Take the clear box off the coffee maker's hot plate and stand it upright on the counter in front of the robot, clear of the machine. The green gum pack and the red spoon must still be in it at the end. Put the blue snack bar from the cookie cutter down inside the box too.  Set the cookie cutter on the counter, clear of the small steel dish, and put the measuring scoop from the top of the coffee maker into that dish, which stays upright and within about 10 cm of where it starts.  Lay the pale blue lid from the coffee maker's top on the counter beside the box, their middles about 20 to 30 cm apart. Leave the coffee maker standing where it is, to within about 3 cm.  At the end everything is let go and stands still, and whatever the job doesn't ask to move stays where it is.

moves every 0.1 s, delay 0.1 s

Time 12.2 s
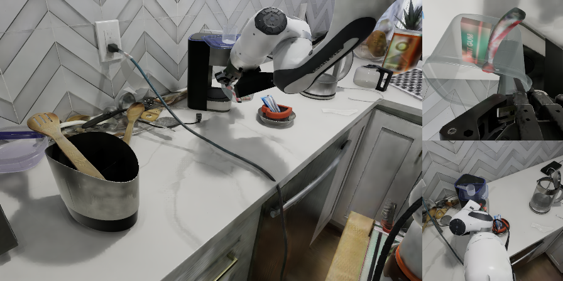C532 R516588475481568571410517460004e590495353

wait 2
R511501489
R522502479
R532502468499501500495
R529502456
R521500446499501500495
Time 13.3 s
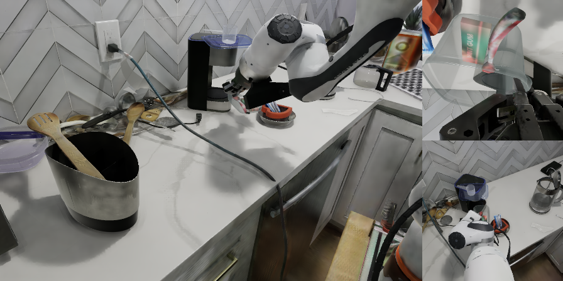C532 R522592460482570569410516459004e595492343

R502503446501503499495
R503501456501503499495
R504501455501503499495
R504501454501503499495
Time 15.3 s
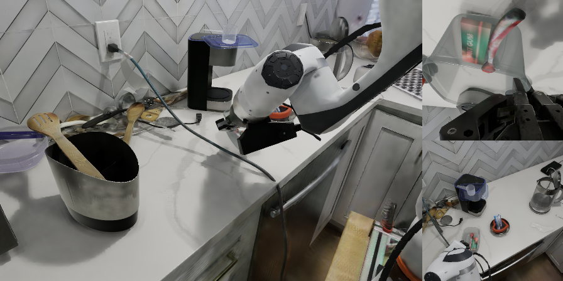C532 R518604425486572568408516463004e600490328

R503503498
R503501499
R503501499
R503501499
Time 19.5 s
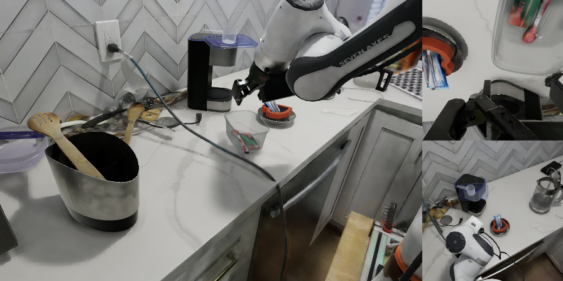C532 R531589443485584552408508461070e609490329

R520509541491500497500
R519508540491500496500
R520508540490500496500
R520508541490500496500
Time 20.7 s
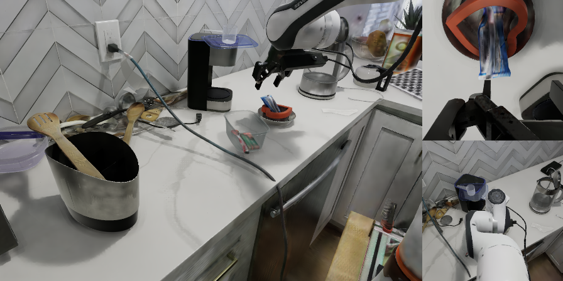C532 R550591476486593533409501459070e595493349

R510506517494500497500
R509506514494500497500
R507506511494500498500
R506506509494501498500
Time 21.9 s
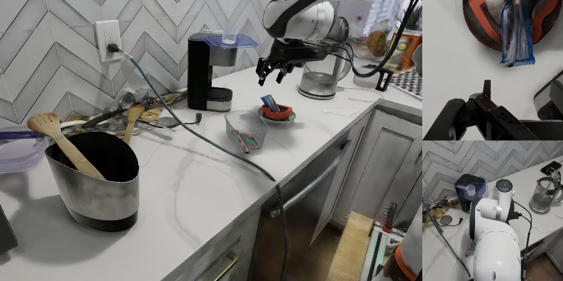C532 R554591486487595528409500458070e589496356

R501505497496501499500
R501504499497501499500
R500503500
R499502500
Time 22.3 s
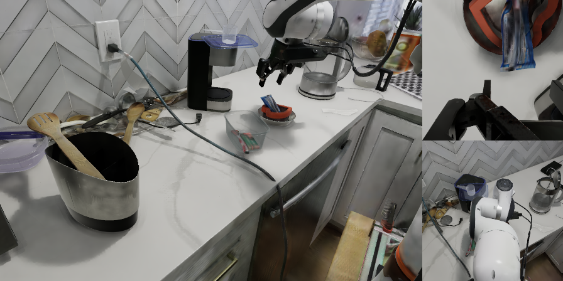C532 R555592485488596525409500459070e589497357

hold
hold
hold
hold
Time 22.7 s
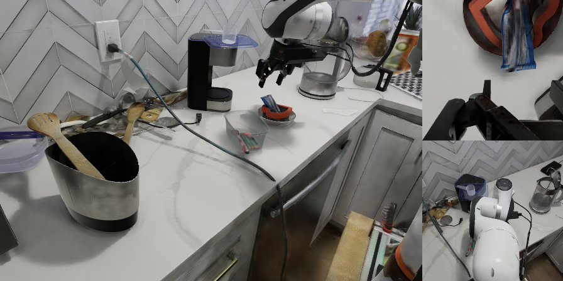C532 R554593485489596525409500459070e588497358

hold
hold
R501510495
R502519492
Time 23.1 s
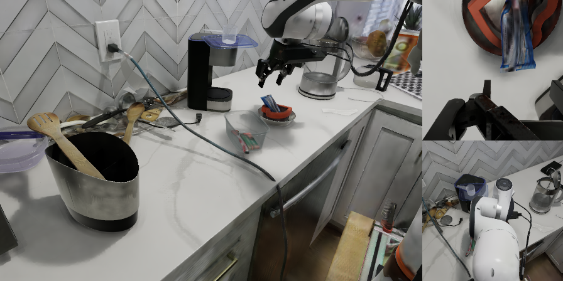C532 R554593485489596525409500459070e588497358

R503525490
R503526491
R502524495
R501520498503499500500
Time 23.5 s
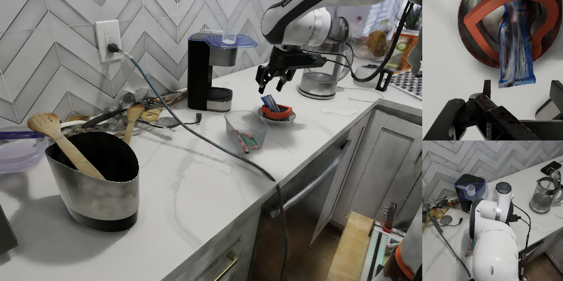C532 R555598482489597522408499460070e588497358

R501516500503498500500
R501514501503498500500
R502513501503498500500
R502513501503498500500
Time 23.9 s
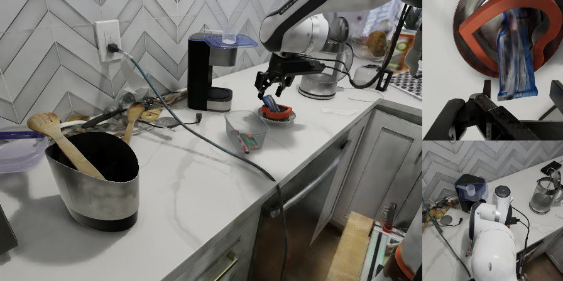C532 R555603482489597522408499461070e587498359

R502513501503497500500
R502510501503497500500
R502507502504497500500
R502504502504497500500
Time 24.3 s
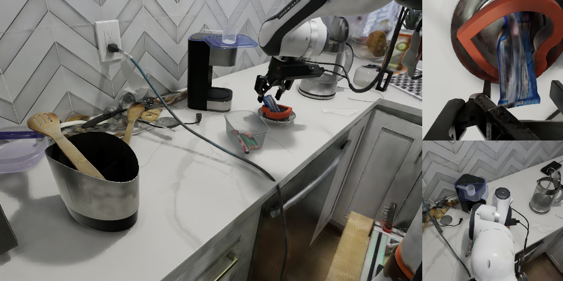C532 R555606481490597522408499461070e586498360

R501503502503497501500
R501502501503497501500
R502502501503498500500
R502502501503498500500
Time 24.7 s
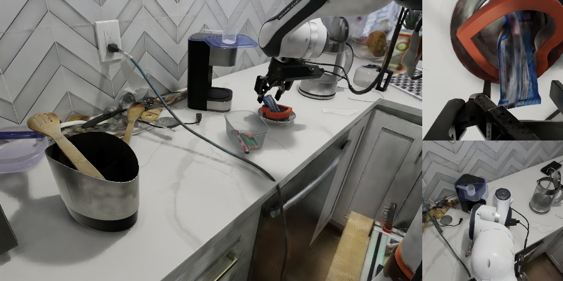C532 R555606482489597523408499460070e586498360

R501502499
hold
R499499498
R499498499
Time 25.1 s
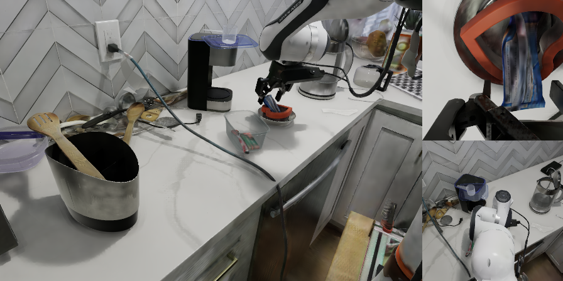C532 R555607482489596525409500459070e586498360

R499497499
R499497499
R499497499
R499498499
hold
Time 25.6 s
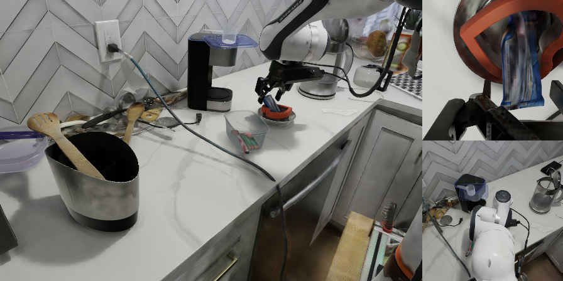C532 R555607482489596525409500458070e586498359

hold
R500501498
R500501498
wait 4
R500500499499500500460
R500500499499500500460
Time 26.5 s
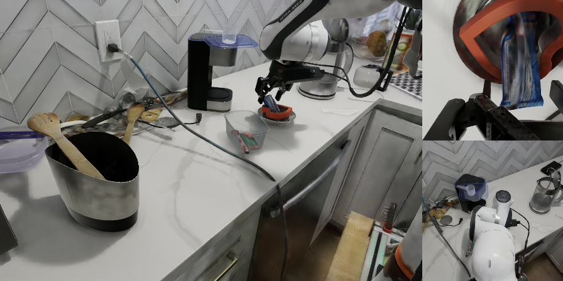C532 R555607482488596525409500458068e586498359

R500500499499500500460
R500500499499500500460
R500500499499500500460
R500500500499500500460
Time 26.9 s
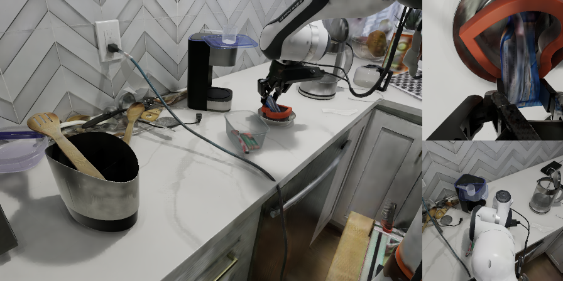C532 R555607482488596525409500458042e586498359

R500500500500500500460
R500500501500500500460
R500500501500500500460
hold
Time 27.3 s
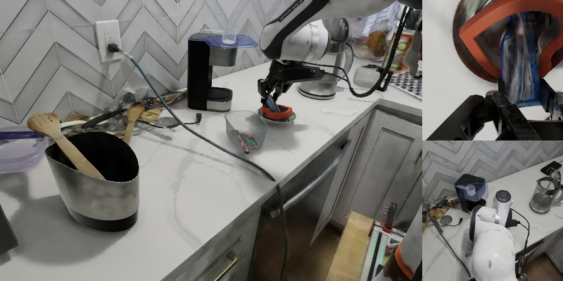C532 R555607482488596525409499459041e586498359

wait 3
R497481508
R494462516
R495442514
R500430509
R505447503
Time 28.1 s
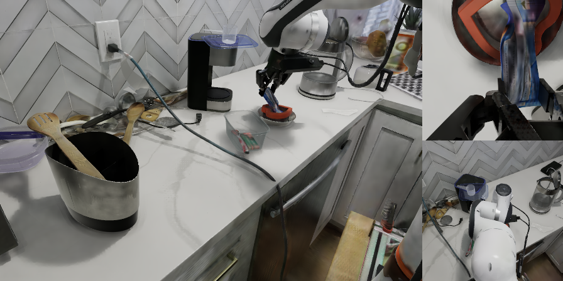C532 R552597484486596524410498457041e587498358

R507468500501502497490
R507489500501503497490
R506501501500503496490
R505505502500503496490
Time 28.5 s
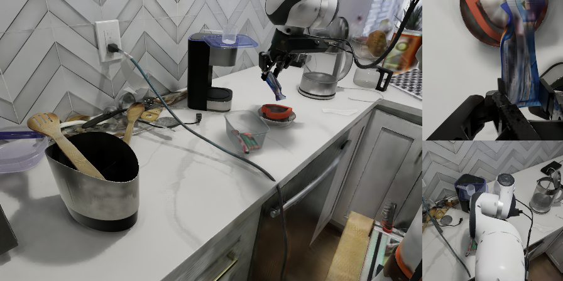C532 R553585484485596524410497456041e591496355

R505505502500503496490
R503504503501502497490
R502503503
R501501503
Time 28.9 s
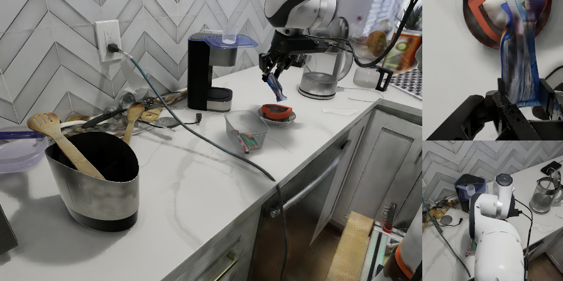C532 R554586484488596524409499458041e591496355

R501500503
R500499503
R500499503
R499499503
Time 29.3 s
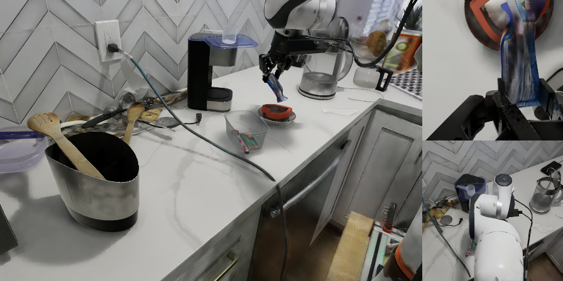C532 R554587484489596524409500458041e590496356

R499499502
hold
hold
hold
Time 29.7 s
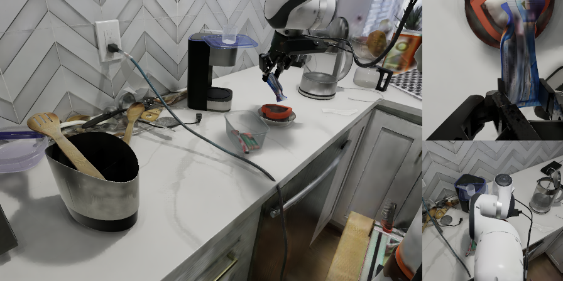C532 R554586485489596525409500458041e590496356

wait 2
R492501487498501500490
R484501474496502499490
R477501462494503498490
R473500452493503498490
